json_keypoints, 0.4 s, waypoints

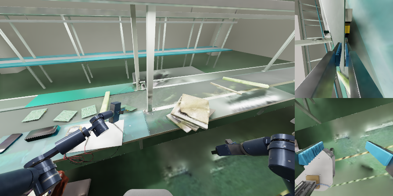R 386 -423 100, 31 1 -95, 1 -100 -1, 92. L 775 220 73, 81 -34 -48, -45 18 -88, 8. Base. Camera 149 1 675, 80 0 -61, 0 -100 0
{"right": {"points": [348.6, -424.7, 214.2, 384.7, -367.3, 100.5, 386.4, -479.0, 99.5]}, "left": {"points": [677.8, 260.4, 131.2, 768.3, 222.2, 60.8, 780.9, 217.0, 85.4]}, "base": [0.0, 0.0, 0.000]}

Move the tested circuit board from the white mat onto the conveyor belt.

{"right": {"points": [348.1, -424.6, 213.6, 383.8, -367.2, 99.8, 385.6, -478.9, 98.8]}, "left": {"points": [681.8, 258.8, 132.8, 774.1, 219.4, 66.4, 783.0, 215.8, 83.9]}, "base": [-0.1, 0.0, 0.001]}
